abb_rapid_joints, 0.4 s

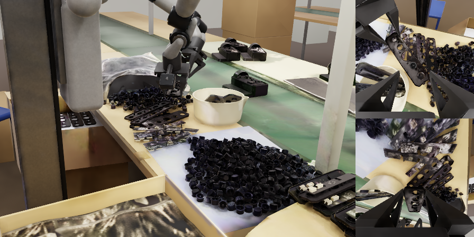R joints -85 24 -112 -109 -80 -26 -24, 275 3 120, 14 20 -97, -82 57 -1, 48. L joints -62 26 -82 -49 15 -66 -83, 360 115 149, -57 -26 -78, -32 94 -9, 68. Camera -252 -1097 493, 42 84 -35, 90 -44 2
T_ROB_R: MoveAbsJ [-85.5,23.9,-111.8,-108.6,-79.6,-26.2,-24.0], vmax, fine, tool0;
T_ROB_R: g_MoveTo 48.4;
T_ROB_L: MoveAbsJ [-62.2,26.2,-82.0,-49.5,15.0,-65.8,-83.1], vmax, fine, tool0;
T_ROB_L: g_MoveTo 68.1;

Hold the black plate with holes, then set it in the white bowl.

T_ROB_R: MoveAbsJ [-85.3,24.1,-112.0,-108.8,-79.9,-25.8,-23.7], vmax, fine, tool0;
T_ROB_R: g_MoveTo 30.0;
T_ROB_L: MoveAbsJ [-59.5,34.8,-84.7,-51.3,32.6,-49.5,-81.1], vmax, fine, tool0;
T_ROB_L: g_MoveTo 68.4;
